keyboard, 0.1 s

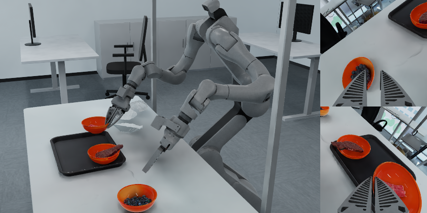R -274 756 1780, -48 69 -54, -88 -34 34, 5. L -53 743 1314, -59 78 -22, 12 35 93, 38. Base. Camera 864, 0 34 94, 100 0 0

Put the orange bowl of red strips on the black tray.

R> a5 r1 x5
